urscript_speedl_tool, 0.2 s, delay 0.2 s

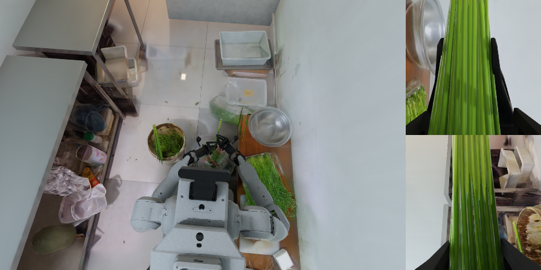R 119 1241 430, -64 1 76, 1 100 -1, 41. L 106 1237 371, 88 1 47, 1 -100 0, 71. Camera 1490, 1 94 34, 100 -1 0

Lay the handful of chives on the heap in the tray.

speedl(in_tool([0.012, -0.014, -0.129, -0.15, 0.02, -0.12]), a=5) # right
rq_move(155) # right
speedl(in_tool([-0.004, 0.017, -0.108, 0.28, 0.07, 0.29]), a=5) # left
rq_move(53) # left
